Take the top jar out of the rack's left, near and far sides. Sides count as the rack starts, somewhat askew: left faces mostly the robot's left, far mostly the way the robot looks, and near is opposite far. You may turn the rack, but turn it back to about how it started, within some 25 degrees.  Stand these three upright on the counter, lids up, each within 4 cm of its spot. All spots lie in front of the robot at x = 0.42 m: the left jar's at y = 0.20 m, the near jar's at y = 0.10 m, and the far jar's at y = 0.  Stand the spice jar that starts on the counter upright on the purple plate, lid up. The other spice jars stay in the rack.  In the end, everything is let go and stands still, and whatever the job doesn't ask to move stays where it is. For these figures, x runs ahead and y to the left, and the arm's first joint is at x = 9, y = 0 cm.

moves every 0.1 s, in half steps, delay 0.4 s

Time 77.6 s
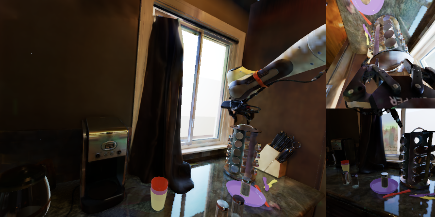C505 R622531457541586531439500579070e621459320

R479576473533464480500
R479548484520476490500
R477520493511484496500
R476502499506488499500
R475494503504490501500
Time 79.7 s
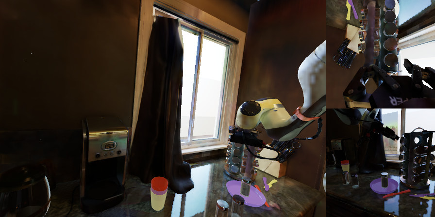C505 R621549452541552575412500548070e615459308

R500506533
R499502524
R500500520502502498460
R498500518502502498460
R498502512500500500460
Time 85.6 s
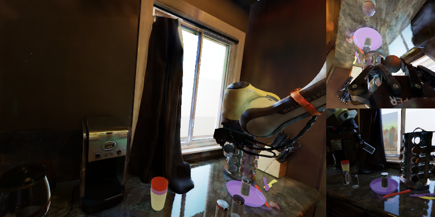C505 R579560408521589540414498550046e629462288

R397536365431500529490
R401558372433500527490
R408576378438500526490
R428608400447500518490
R446636422459500512490
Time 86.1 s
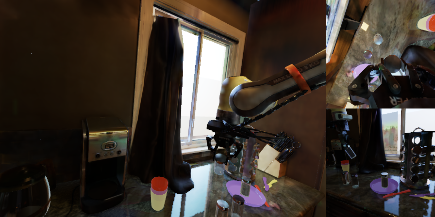C505 R559563384497600503414496550046e634461294

R468656447472502507490
R484666460481502502490
R494650470486502499490
R499630475490502498490
R500598480492500498490
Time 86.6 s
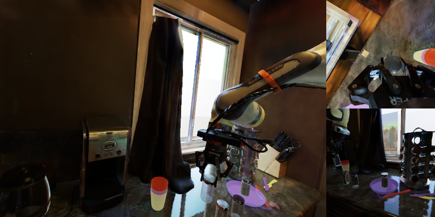C505 R543578366480594472414497550046e628459308

R502572482495500497490
R501542484
R499520485
R497506485
R497502483
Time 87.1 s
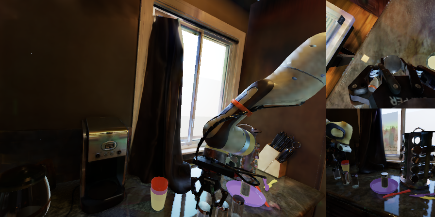C505 R541603363479592466414499551046e614460323

R500504482
R501504484
R502502488
R506502491
R505502493
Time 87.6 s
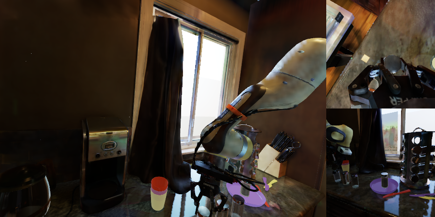C505 R541606363479592466414499550045e611461326

R505502493
R505502493
R505502493
R505502493
R507502493
R507502493498500500529
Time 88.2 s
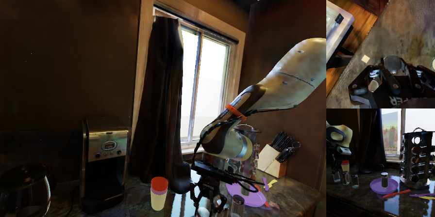C505 R540606362479592466414499551045e611461326

R507500495498500500529
R505502495498500500529
R502500498500500500521
R499474506502500502512
R500452512
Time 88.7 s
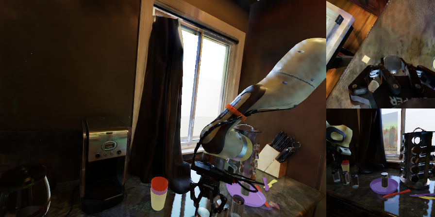C505 R540607362479591465414500551049e611461326

R504414519
R509380526504500499500
R513358529511500494508
R514346529520500490508
R516362524525500489511
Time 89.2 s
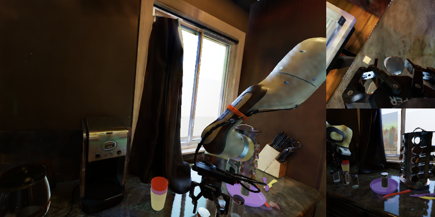C505 R541605361479591464414501551074e612460324

R515382515527500487506
R516424511521500488500
R514460511514500491500
R513484515508500491500
R515498517505500493500
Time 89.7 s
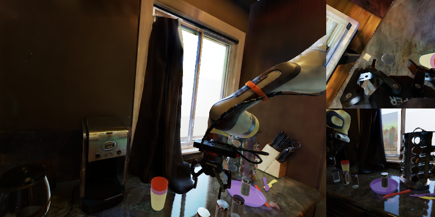C505 R541583364482593469414500551086e625459312

R514500519505500493500
R511500516505500495500
R507498514505500495500
R502498509
R499496504
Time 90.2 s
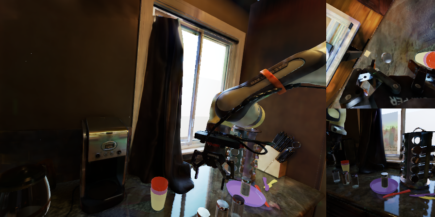C505 R542576363484595474414499552088e630459305

R495494503
R496496501
R498496502
hold
hold
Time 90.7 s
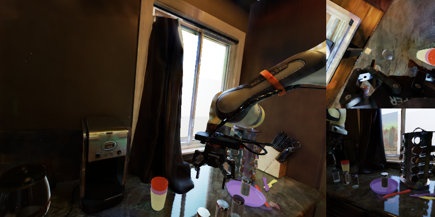C505 R544576365486596476414501552088e629459304

hold
hold
hold
hold
hold
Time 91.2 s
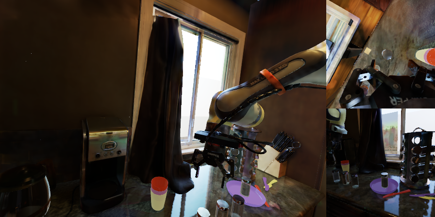C505 R543576365486596477414500552088e629459304

hold
hold
hold
hold
hold
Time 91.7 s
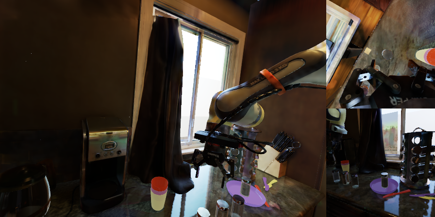C505 R543576365486596477414500552088e629459304

hold
hold
hold
hold
hold
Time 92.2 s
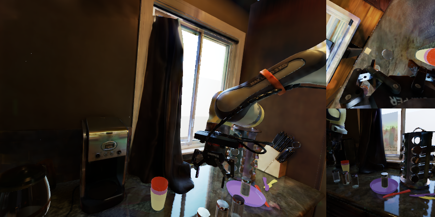C505 R543576365486596477414500552088e629459304

done
